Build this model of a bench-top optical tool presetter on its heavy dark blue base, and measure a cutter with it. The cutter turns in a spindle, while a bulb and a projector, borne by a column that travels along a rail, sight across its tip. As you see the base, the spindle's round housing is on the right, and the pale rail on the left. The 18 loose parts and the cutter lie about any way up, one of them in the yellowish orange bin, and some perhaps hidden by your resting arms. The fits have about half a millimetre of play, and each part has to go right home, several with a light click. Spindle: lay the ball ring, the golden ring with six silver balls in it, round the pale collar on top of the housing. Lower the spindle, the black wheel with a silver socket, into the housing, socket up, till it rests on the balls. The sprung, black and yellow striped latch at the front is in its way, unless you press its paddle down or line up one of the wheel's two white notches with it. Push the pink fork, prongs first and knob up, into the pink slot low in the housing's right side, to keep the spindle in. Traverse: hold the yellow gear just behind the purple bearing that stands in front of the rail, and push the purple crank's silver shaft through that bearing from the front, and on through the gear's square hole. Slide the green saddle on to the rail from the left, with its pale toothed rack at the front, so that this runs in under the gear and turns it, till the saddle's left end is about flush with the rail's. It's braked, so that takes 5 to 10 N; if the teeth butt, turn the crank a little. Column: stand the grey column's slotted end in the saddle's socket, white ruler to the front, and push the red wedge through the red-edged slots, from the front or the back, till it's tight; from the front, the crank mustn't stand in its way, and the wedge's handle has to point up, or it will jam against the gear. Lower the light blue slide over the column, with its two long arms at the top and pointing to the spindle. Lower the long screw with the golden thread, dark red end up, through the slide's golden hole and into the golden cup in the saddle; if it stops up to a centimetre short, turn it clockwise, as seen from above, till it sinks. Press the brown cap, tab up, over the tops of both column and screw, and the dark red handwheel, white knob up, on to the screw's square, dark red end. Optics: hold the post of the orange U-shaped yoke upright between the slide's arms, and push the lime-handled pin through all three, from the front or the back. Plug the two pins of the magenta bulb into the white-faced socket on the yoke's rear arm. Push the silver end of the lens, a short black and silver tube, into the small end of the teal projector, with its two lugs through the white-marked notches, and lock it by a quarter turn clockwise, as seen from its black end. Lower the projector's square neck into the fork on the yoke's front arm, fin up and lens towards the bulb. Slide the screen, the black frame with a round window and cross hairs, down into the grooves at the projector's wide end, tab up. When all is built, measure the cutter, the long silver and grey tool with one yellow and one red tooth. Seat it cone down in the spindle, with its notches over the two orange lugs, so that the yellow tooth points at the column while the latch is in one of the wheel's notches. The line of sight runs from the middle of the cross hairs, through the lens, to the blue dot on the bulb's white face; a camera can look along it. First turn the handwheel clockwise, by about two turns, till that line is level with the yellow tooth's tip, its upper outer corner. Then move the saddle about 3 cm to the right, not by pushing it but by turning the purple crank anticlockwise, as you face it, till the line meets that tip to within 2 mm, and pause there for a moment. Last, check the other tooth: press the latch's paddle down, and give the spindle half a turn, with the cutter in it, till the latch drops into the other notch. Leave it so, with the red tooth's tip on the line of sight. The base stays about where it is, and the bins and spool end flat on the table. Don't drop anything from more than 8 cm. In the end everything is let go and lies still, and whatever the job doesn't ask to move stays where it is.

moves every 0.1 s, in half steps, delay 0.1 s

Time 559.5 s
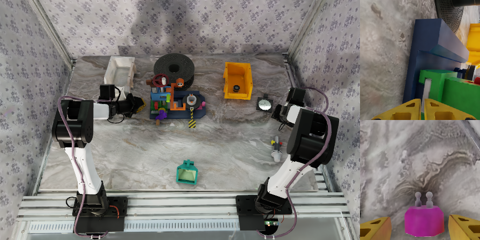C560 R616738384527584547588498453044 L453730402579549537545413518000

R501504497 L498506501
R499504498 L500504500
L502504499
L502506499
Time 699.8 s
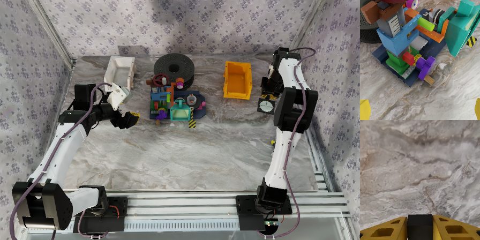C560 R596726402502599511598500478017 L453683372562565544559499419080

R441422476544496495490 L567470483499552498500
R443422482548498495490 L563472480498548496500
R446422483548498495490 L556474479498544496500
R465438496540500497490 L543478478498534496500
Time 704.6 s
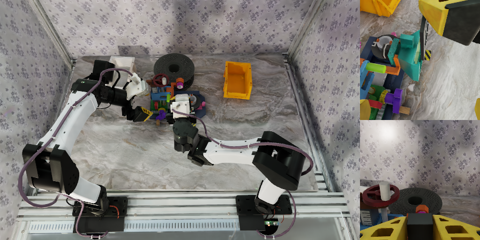C560 R500678378494496600600493506017 L469677371575565514521497402080

R511482506509504511490
R513484505509504509490
R516486506509504509490
R515488504508504507490
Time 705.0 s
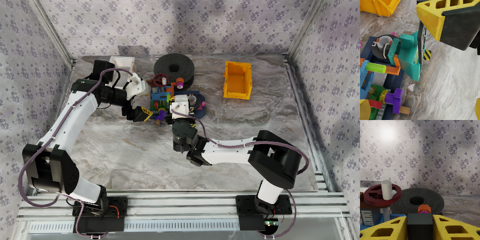C560 R499678378494494600600495506017 L469677371575565514521497402080

R515496504508504507490
R517500503507504506490
R519500502507504506490
R521498502504504505490
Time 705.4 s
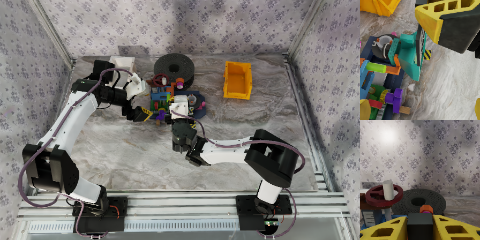C560 R499679378494493600600496506017 L469677371575565514521497402080

R521496502
R521496502
R521496502
R521498502
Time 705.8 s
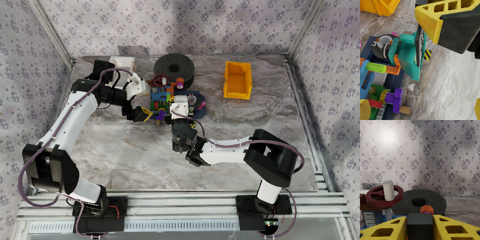C560 R499679378494493600600497506017 L469677371575565514521497402080

R518496501
R516496501
R512496503
R510496502
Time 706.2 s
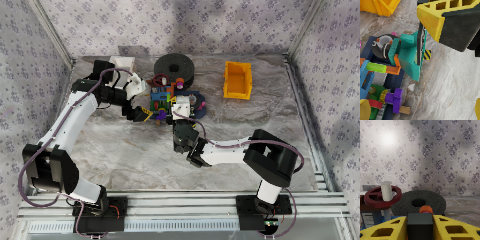C560 R500679378495492599600498505017 L469677371575565514521497402080

R507496501
R504496500
R502494499
R501494497
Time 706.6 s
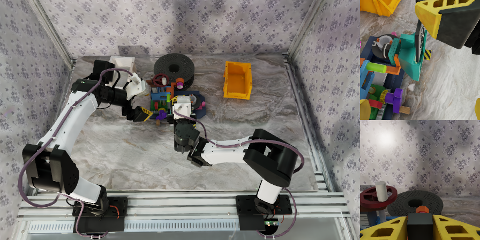C560 R501679379496492600600497504017 L469677371575565514521497402080

R498494496
R499496498
R497496499
R497498497
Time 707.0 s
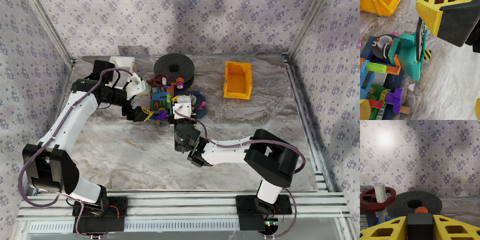C560 R502679379496491600600497504017 L469677371575565514521497402080

R496500500
R496500500
hold
R498502501501502502490
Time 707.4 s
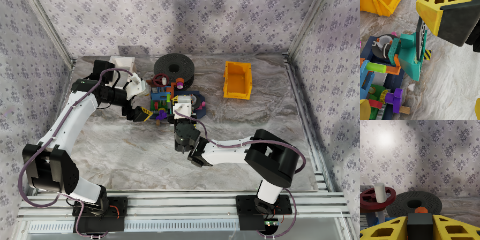C560 R502679379496492600600497504017 L469677371575565514521497402080

R498506501501506506490
R499504503501506506490
R499504503501506506490
R495504502
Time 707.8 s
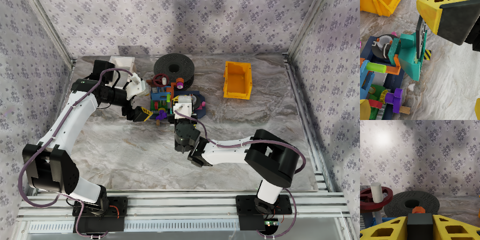C560 R503679379498492600600497501017 L469677371575565514521497402080

R493504503
R490504502
R490502502
R490502502
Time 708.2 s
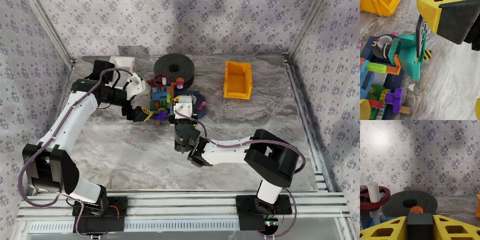C560 R503679379500492600600497500017 L469677371575565514521497402080

R492500501
R494500501
R495500498
R495502498
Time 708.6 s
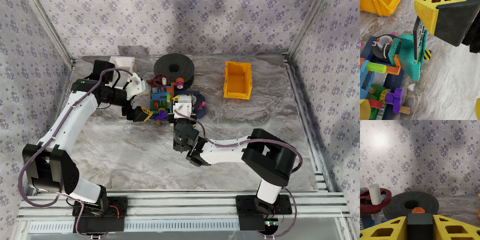C560 R502679379500491600600499500017 L469677371575565514521497402080

R497502499
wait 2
R497502497
R495502498496500500490
R495504498
